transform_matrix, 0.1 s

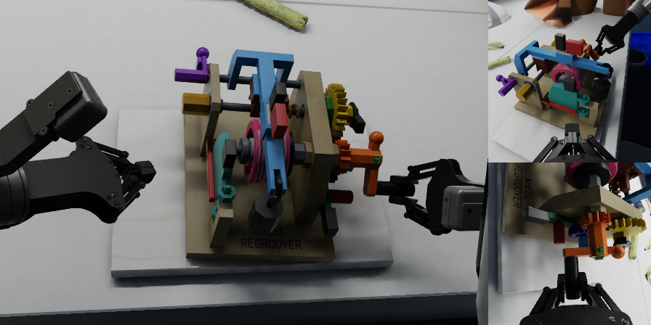R 406 -171 96, 54 61 -59, 76 -5 65, 18. L 385 143 168, 36 -87 -34, -92 -38 0, 0. Camera 2 203 750, 55 -23 -81, -12 -97 19
right matrix: -0.366 0.760 0.537 0.406 0.794 -0.046 0.606 -0.171 0.486 0.648 -0.587 0.096; gripper: 0.018
left matrix: 0.129 -0.925 0.358 0.385 -0.316 -0.381 -0.869 0.143 0.940 -0.001 -0.341 0.168; gripper: 0.000

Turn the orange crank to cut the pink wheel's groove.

right matrix: -0.363 0.759 0.540 0.420 0.795 -0.050 0.605 -0.173 0.486 0.649 -0.585 0.086; gripper: 0.000
left matrix: 0.129 -0.925 0.358 0.385 -0.316 -0.381 -0.869 0.143 0.940 -0.001 -0.342 0.168
